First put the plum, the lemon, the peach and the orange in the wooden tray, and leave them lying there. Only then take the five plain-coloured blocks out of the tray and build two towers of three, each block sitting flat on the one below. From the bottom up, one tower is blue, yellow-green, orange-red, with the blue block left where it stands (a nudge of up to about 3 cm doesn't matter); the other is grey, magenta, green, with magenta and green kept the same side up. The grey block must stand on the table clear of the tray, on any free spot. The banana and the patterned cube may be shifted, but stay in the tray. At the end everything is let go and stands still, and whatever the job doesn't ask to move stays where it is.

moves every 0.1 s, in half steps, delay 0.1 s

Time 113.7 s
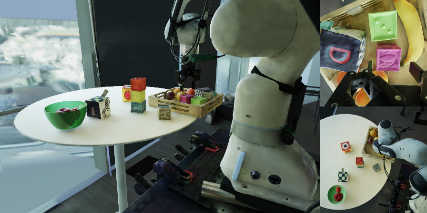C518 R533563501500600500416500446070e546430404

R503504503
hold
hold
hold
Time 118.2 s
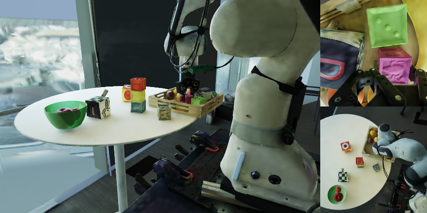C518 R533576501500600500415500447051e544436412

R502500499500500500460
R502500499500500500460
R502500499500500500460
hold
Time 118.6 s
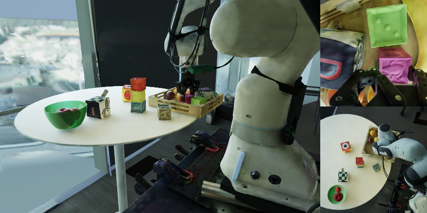C518 R533576501500600500415500447049e545435411

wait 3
R502472499500504500490
R501444497500510500490
R494404489500518500490
R487368477497526499490
R466356442497530499490
R448360411497534499490
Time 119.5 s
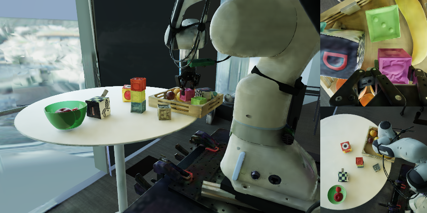C518 R532566502499600501412499453049e545431406

R427400373497534497490
R418438349497534497490
R418472336496534495490
R420492336498534494490
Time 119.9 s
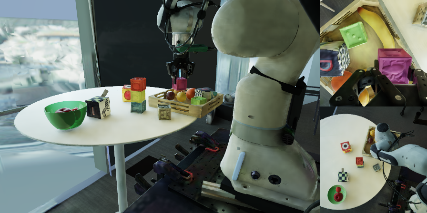C518 R520552489497600500405497468049e546423392

R431504355500532494490
R441508375502528495490
R457512401505524496490
R468516420505522496490
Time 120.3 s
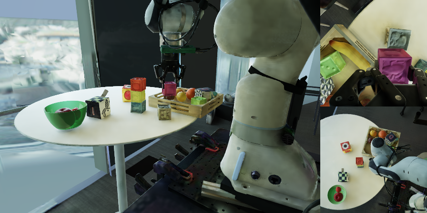C518 R507554469498600498402498482049e546419382

R481520443505518496490
R489524459503514497490
R497516475503510497490
R501506487503508497490
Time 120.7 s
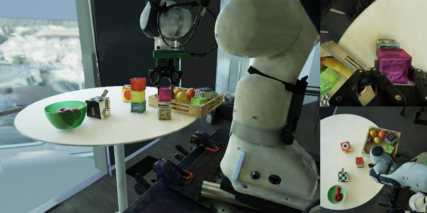C518 R503558460498600498401498489049e545418379

R502500493503506497490
R500498496503504497490
R500498496
R500498494
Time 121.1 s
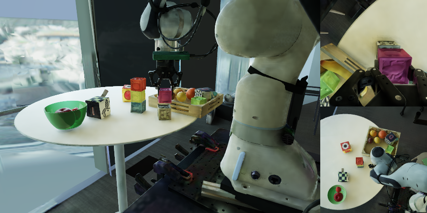C518 R504559460498600499400498491049e545418379

R500498494
R500496496
R503496497
R504494500
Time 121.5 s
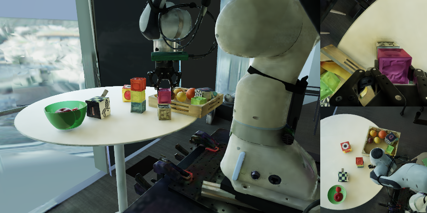C518 R503559459500600500400500491049e545418379

R504496500
R504496500
hold
hold
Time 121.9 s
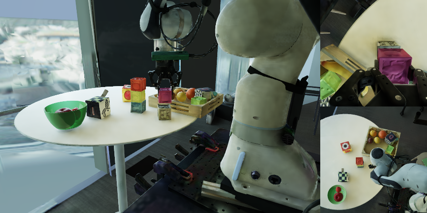C518 R504558459500600500400500492049e546418378

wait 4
R500506500500502500490
R500512500
R500514500
R499518503500506500490
R497522503500508500490
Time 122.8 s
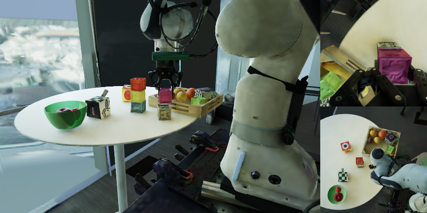C518 R504559459500600500400500492049e546418378

R498522505500508500490
R496524506
R496526506
R496526506
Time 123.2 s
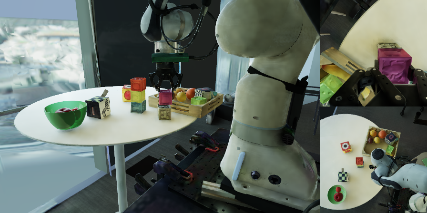C518 R504560458500600500400500494049e545418379

R496524506
R496522506
R496520506
R496518506
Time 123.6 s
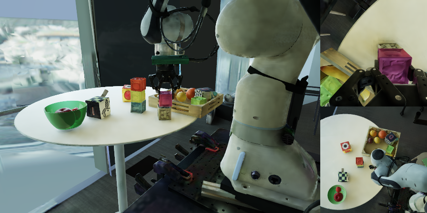C518 R504562458500600500400500495049e544419380

R496514506
R495512504
R493512505
R494512507
R496510506
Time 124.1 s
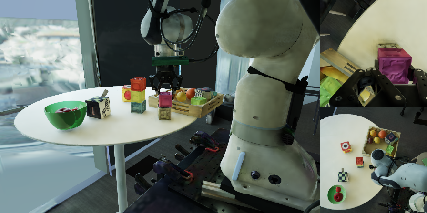C518 R504563458500600500400500495049e544419381

R496508506
R496504506
R496500506
R497500503
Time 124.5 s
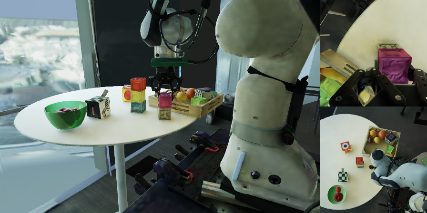C518 R504564459500600500400500496049e543419382

R497500503
hold
hold
hold
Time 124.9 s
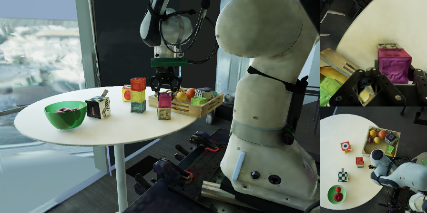C518 R504564459500600500400500496049e543420382

hold
hold
R499500498500500500522
R499500498500500500522
R499500498500500500522
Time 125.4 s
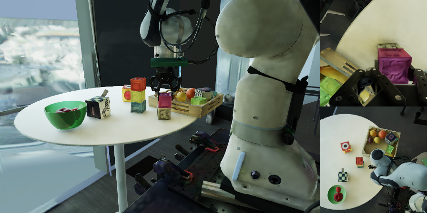C518 R504564459500600500400500496053e543420382

R499500498500500500514
R501498497500500500505
hold
hold
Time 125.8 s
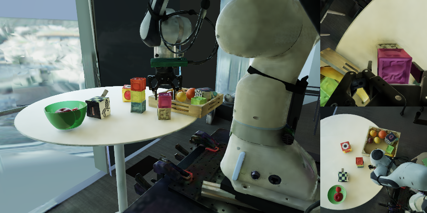C518 R504564459500600500400500496071e543420382

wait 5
R501468497500512500500
R501438497500524500500
R526412514500540500500
R552396530500552500500
R590436554498562501500
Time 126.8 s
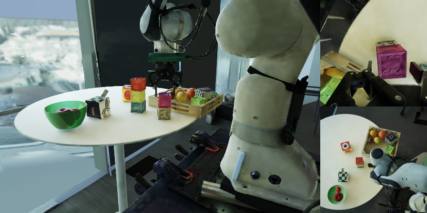C518 R504558461500600501400500509071e545418379

R620484571497566499500
R638530579497570499500
R640558585495570498500
R624566586496564500500
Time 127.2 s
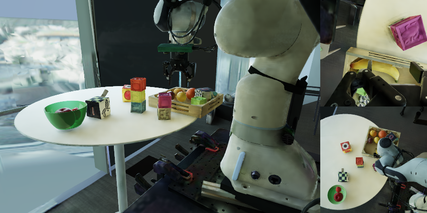C518 R521552470499600501409499542071e550418378

R609566586497558499500
R586558577499548498500
R570550568499542498500
R553538557499532498500
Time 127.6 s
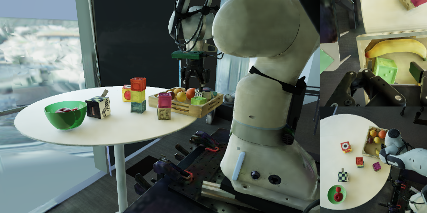C518 R538560480499600500426499567071e549421388

R543532548499526498500
R530522534499516498500
R517516523499510498500
R510512515
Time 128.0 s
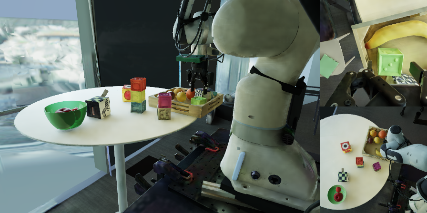C518 R544563486500600499435500576071e548424394

R506508511
R505508509
R505508507
R505508507
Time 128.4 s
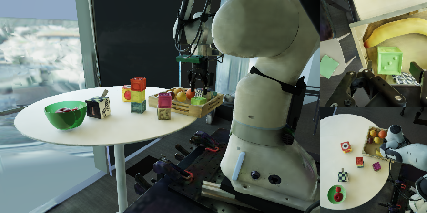C518 R545564487500600500436500577071e548424395

R504506505
R501504504
hold
hold
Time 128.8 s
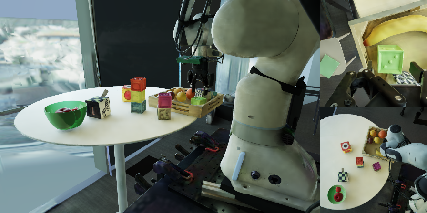C518 R546565487500600499437501577071e548425397

R497498499
R497498497
hold
hold
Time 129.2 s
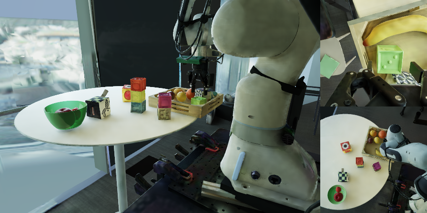C518 R545565488500600499437501577071e548425397

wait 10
R502518499501500502495
R504534500501500502495
R507544502
R507550506
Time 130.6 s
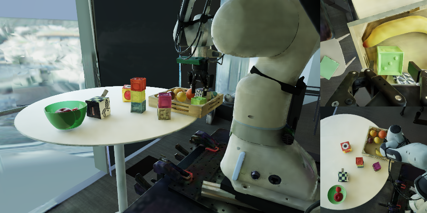C518 R545566487500600499438500578066e548425397

R505552509
R504548511
R504542511
R504536511
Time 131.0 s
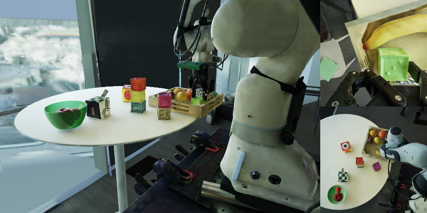C518 R546572486499600499438500578066e547427400

R505532513
R503532514
R503530514
R503526514
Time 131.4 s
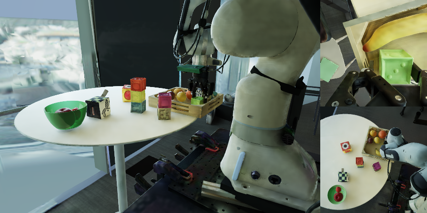C518 R546575486499600499438500579066e547428402

R503520514
R503516514
R503514514
R503514514
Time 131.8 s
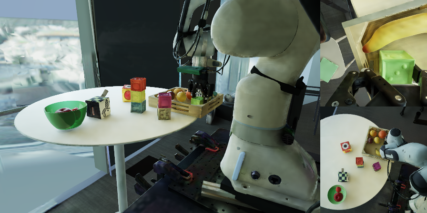C518 R546576486499600499438500578066e546429403

R503514514
R503512514
R502510510
R500506506
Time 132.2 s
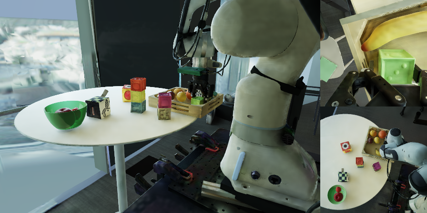C518 R546577487499600499437500578066e546430404

hold
hold
R497496499
R499496498
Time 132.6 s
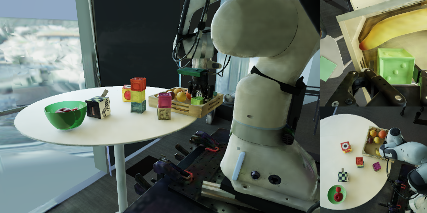C518 R546578488500600499436500577066e546431406

R499496498
R499496498
R499496498
R499496498
R499496498
R499496498
R499496498
R499496498
R499496498
R499498496
R500498496
R500500496
R500500496
R500500496500500500460
